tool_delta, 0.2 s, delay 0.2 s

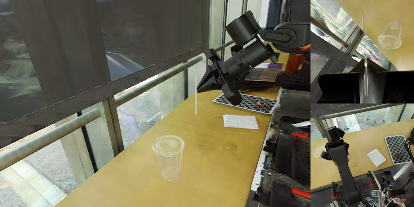R 118 204 532, -78 58 23, 10 47 -88, 3. Camera 473, -4 41 91, 100 9 0

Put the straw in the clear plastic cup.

R422539539496485556497
